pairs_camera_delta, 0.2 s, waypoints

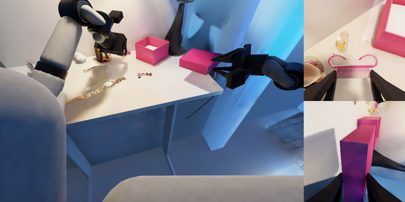R 210 -121 493, -70 -19 69, -27 -82 -50, 32. L -128 -199 602, 22 9 97, 94 24 -23, 47. Base. Camera 348, 0 -70 -72

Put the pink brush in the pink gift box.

R: position x=+0 y=+0 z=+0 grip=-2 | L: position x=+15 y=-9 z=-14 rotation rx=-0.1 ry=+2.7 rz=+2.7 grip=-5 | base forward=+0 left=+0 turn_left=+0.0
